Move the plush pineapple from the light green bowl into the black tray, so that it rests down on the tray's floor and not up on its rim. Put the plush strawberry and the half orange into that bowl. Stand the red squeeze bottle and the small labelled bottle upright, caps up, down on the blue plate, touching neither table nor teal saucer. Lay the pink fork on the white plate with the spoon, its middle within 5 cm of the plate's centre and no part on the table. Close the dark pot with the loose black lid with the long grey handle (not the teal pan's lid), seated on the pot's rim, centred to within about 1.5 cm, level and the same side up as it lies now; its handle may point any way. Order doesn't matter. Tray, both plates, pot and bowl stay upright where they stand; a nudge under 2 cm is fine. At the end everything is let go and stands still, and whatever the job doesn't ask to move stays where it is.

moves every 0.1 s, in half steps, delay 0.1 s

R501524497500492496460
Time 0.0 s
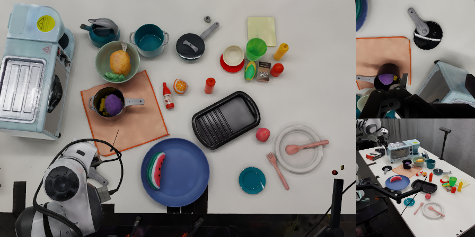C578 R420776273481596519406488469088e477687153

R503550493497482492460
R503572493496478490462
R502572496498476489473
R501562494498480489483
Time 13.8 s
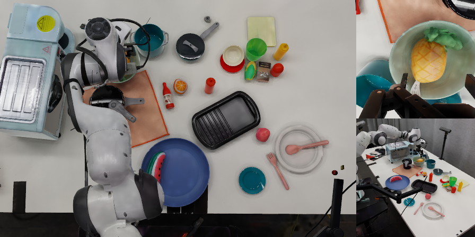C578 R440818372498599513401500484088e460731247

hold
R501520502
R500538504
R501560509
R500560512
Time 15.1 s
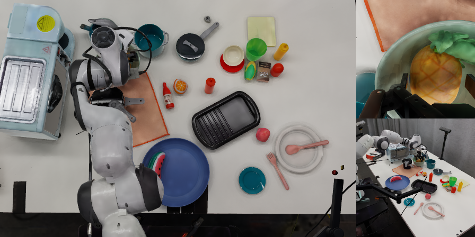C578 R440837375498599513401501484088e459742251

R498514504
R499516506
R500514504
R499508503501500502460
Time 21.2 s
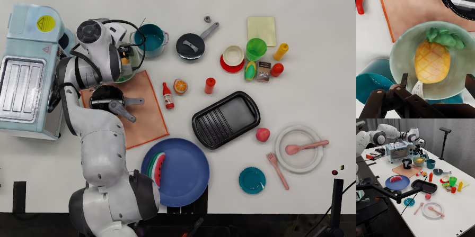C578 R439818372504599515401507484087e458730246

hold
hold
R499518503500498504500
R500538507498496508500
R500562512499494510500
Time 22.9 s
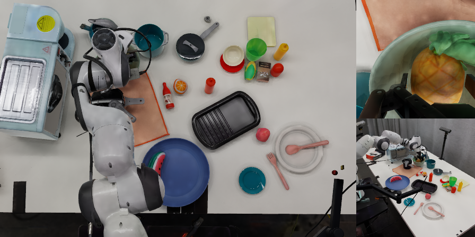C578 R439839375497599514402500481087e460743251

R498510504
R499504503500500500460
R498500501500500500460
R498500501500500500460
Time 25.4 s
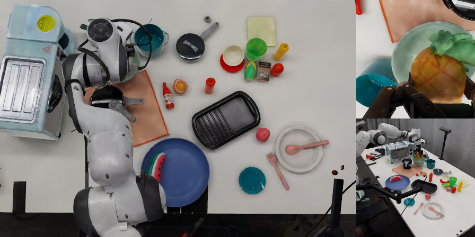C578 R442814371497599514401499485070e462727245

R562478460500516500490
R562500463500516500490
R537496476500510500490
R537494476500508500490
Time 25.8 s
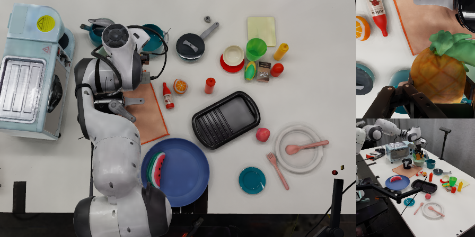C578 R455810364499599514400499497070e465716239

R545506474500512500490
R567516464500516500490
R544504477500510500490
R534502476500510500490
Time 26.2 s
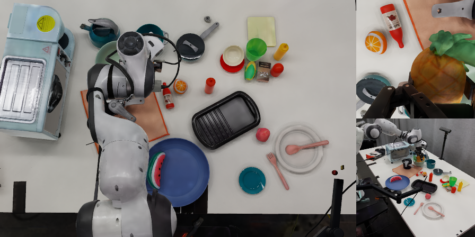C578 R466812359500599513400499505070e468712236

R542506473500512500490
R567514464500514500490
R544504477500510500490
R535504477500510500490
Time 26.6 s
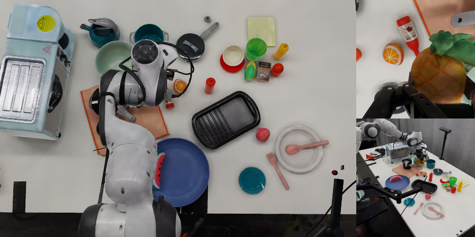C578 R476815353501599513401500514070e470709233

R542506473500512500490
R567512464502514499490
R542504476503510501490
R533504477500510500490
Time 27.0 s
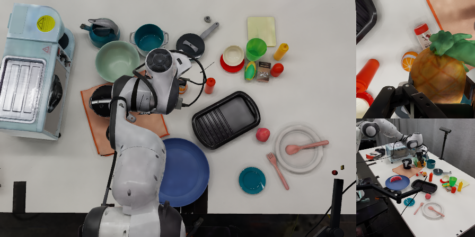C578 R487817348503599513403500523070e473706231

R542508473500512500490
R567512467500514500490
R542506476501510502490
R534504479500508500490
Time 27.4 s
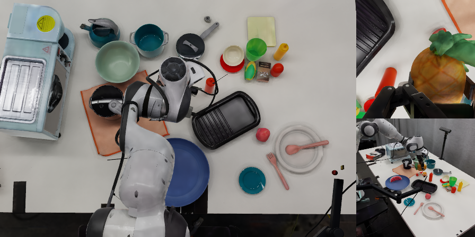C578 R497820343504599512405500532070e475705229

R542506476500512500490
R566512465500516500490
R542506476500510500490
R534504479502508499490
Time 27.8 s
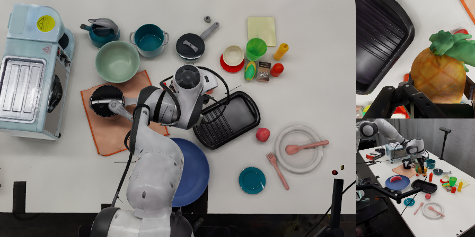C578 R507823338505599512409500541070e478704228

R540506474502512499490
R565512464500516500490
R542506476500510500490
R533504484501508502490
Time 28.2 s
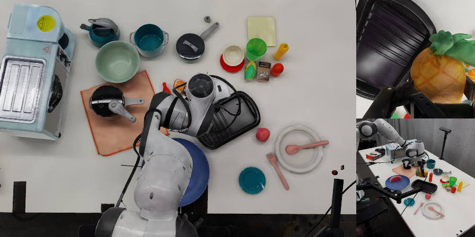C578 R518825333507599511413500549070e480704227

R542510476503512501490
R566514465502514499490
R543508478500508500490
R530506483500508500490
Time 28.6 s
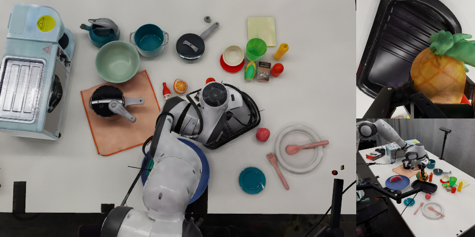C578 R528828328508599512417500556070e483704227

R543510478500512500490
R561514469500514500490
R542508480500510500490
R515516493502504499490
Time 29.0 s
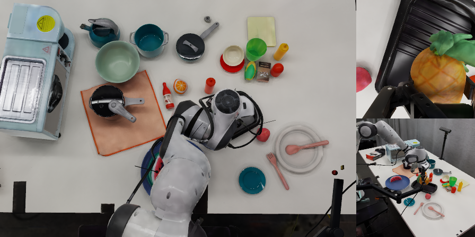C578 R538830323509599511423500563070e485704227

R505526497502502499490
R508532495500504500490
R510520496
R506510501
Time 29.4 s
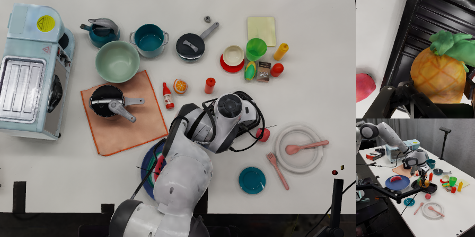C578 R540836321510599511424501565070e486706230

R503510501
R503512501503500501490
R502512499
R502510496501502502490
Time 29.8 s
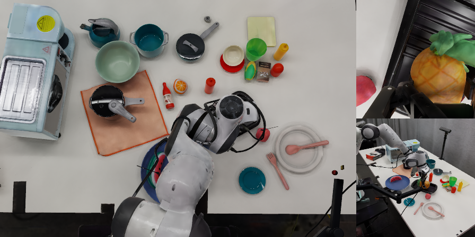C578 R542839321510599511425500566070e487708231

R502508499
R499502503
R498500504
R497498502
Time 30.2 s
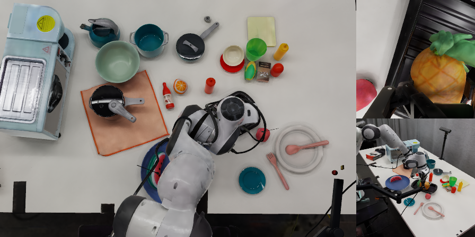C578 R542840321509599511425500567070e488708231

R497498502
R497498502
hold
hold
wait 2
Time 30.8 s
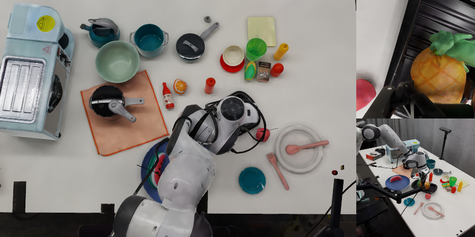C578 R542840321509599511425499567070e488708231

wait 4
R499498498500500500518
R500498500500500500518
R500500500500500500518
R500502500500500500512
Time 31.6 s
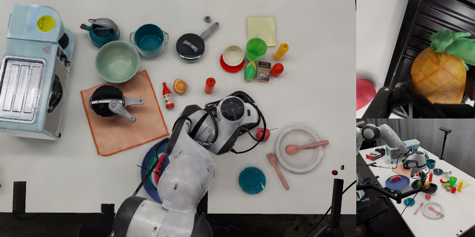C578 R542840321509599511425499566080e488708231

hold
hold
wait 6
R499476498
R497452495
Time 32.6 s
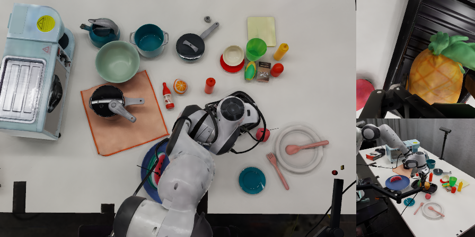C578 R542840321509599512425499566088e488707230

R490416492497500502500
R485398491
R474404519493500504472
R467420545492500505472
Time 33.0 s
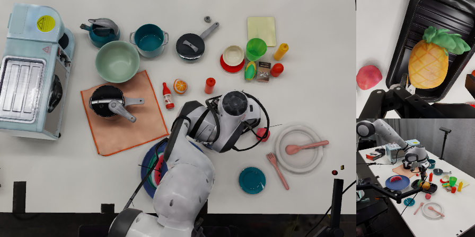C578 R540823321508599511425499566087e486702225

R468456565492500505474
R474482567493500504485
R478496562495500503495
R475490566495500503500
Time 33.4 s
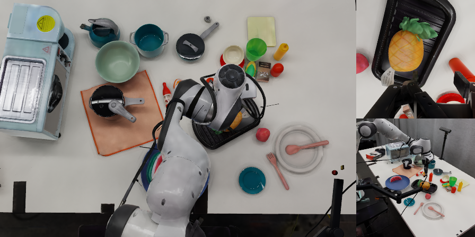C578 R534814333504600506425499566059e485705228

R475486561495500503500
R478492552495500503500
R485496540496500505500
R489502531
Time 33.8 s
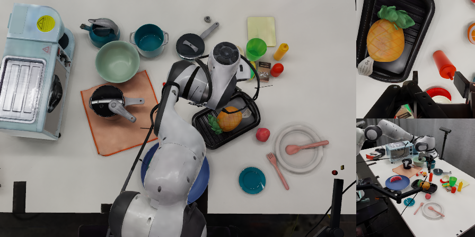C578 R529813345502600503424500565059e485712236

R492506524
R491514520
R491512515498500501500
R494504513
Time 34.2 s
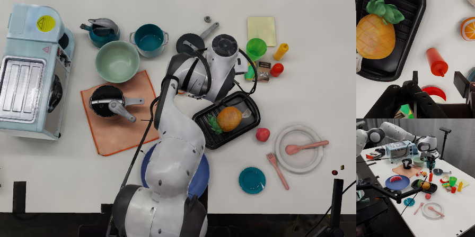C578 R527815350501600502424499565059e486717239

R495502510
R493504512498500501500
R493508512
R495506510
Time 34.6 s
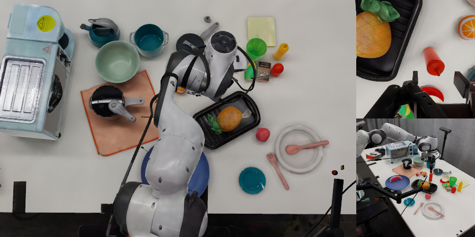C578 R526816352501600501424500565059e486720241

R498502504
hold
R497496499
R497496499
hold
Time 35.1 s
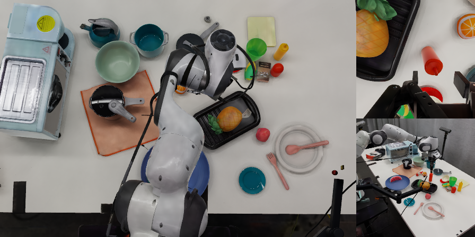C578 R526817353501600501424500565059e486722242

hold
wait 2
R499522503
R500542504
R503538508
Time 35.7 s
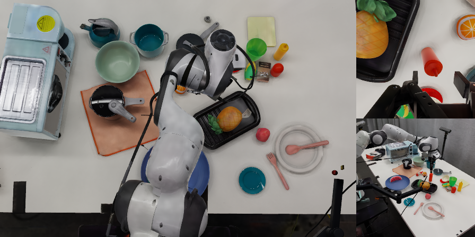C578 R525818353500600501424500565059e486722243

R502530506
R500520504
R501528502
R502528503
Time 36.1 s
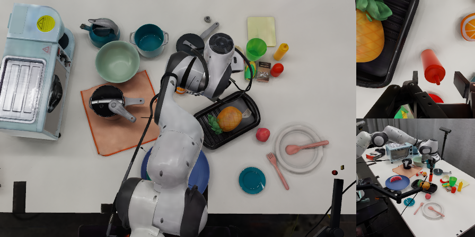C578 R525825354500600501424500565059e486725244

R502520503
R499514503
R502516503
R502518503
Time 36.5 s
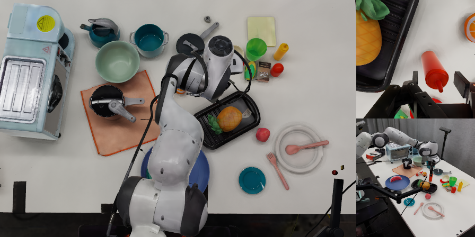C578 R525829354500600501424500565059e486726245

R502516503
R500510504
R500506504500500500460
R502502503500500500460
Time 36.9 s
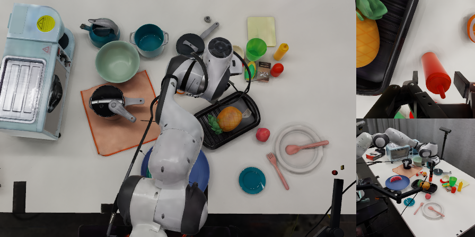C578 R525831354501600501424500565058e487728246

R501502502498500501460
R501502502500500500460
R501502502500500500464
R501502502500500500465
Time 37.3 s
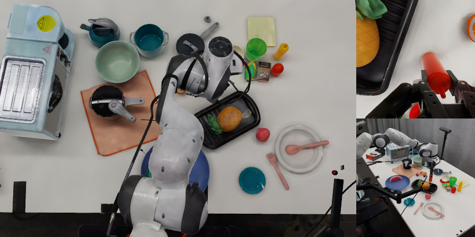C578 R526831354500600501424500565035e487728246

R500502500500500500465
R500502500500500500465
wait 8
R498476494
R497450488
R488442463
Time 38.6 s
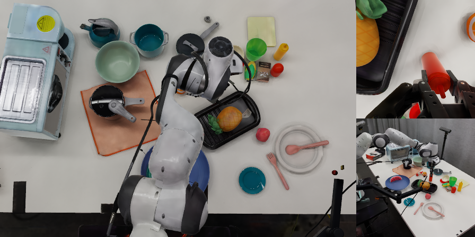C578 R526830354500600501424500566034e486726245

R479452440
R475470431
R485480455
R488474455
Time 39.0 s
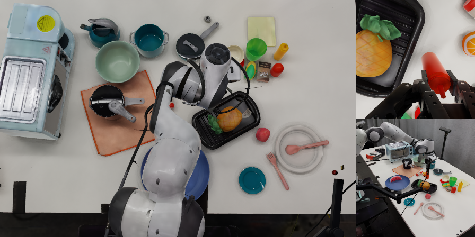C578 R522821344500600501424499565034e484714237

R484474446
R475468431
R481472451
R487478454
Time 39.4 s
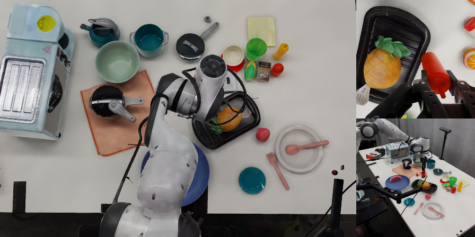C578 R518816333500600501424499565034e481705228

R486482448
R477474430
R482474450
R486484452
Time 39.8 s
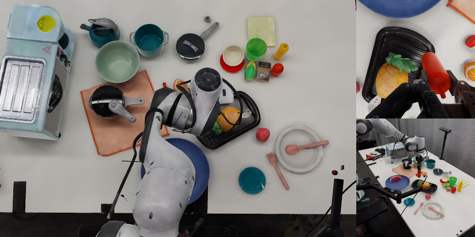C578 R514812323500600501424500565034e480697219

R484490446
R474484426
R481482448
R485492450
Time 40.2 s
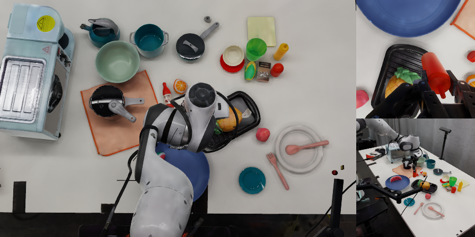C578 R510810311500600501424500565034e479692209

R482502445
R474498426
R483492447
R486500452
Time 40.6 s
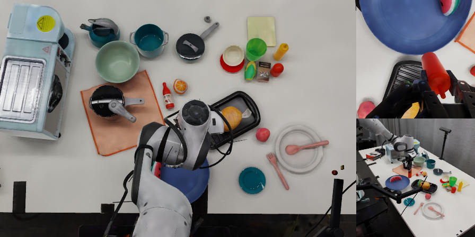C578 R506810300500600501424500565034e480688198

R483510447
R474512429
R482502450
R484506453
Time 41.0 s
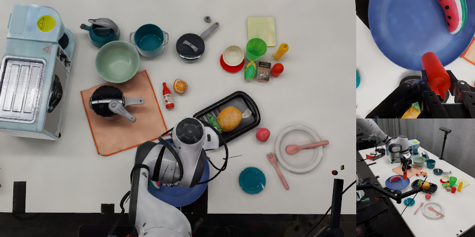C578 R502812289500600501424500565034e480685189

R483516447
R477520430
R483510451
R485508455
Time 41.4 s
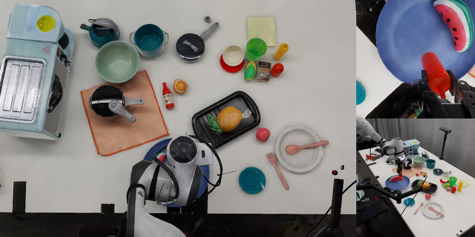C578 R499816278500600501424500565034e481684181

R481514448
R477518434
R483510451
R493518474
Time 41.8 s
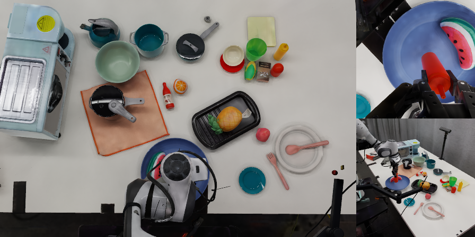C578 R495819267500600501424500565034e481684173

R497528488
R497532488
R498524489
R497516492
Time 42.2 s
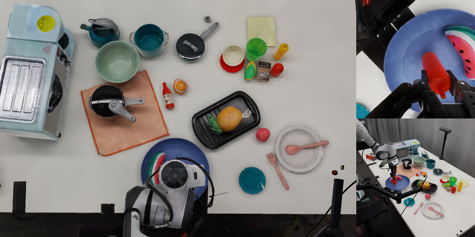C578 R494824264500600501424500565034e481684174

R498514494
R500514496
R498512494
R498512494
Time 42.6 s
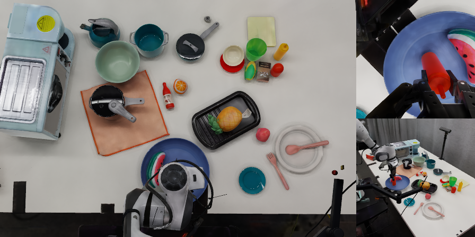C578 R493827263500600501424500565034e481684176

R498512494
R499506498
hold
hold
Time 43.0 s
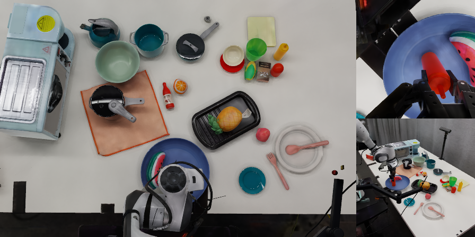C578 R493829262501600501424500565034e480684177

hold
hold
R500500500500500500520
R500500500500500500520
R499500498500500500520
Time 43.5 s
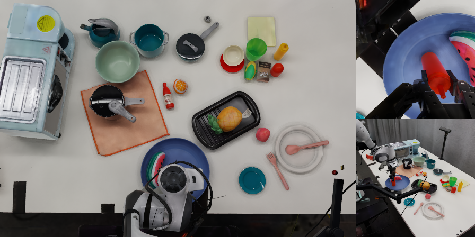C578 R493829262501600501424500565037e480684177

R499500498500500500514
hold
hold
hold
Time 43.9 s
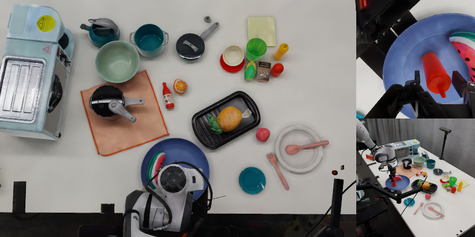C578 R493829262501600501424500565054e481684176

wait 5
R500474500500498500500
R500448500498496501500
R509410499497490499500
R517396501494486499500
R543428501492480495478
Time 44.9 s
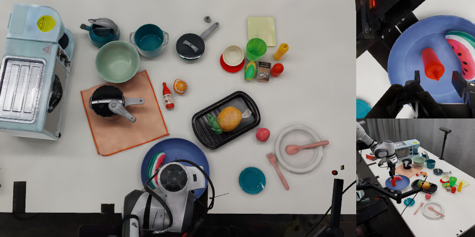C578 R494816262501600500421500562054e481684166

R563466502491476496478
R570494505491478496480
R569504508490480499491
R566510507492478498500
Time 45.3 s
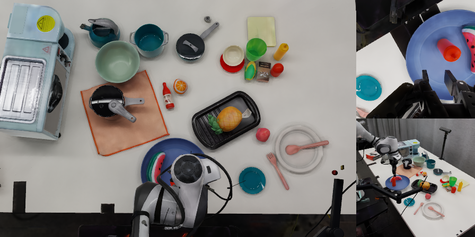C578 R506809262503600495413506548032e482685164

R574522508492478498500
R548516508494486499500
R545512507494486499500
R554514506493482500500
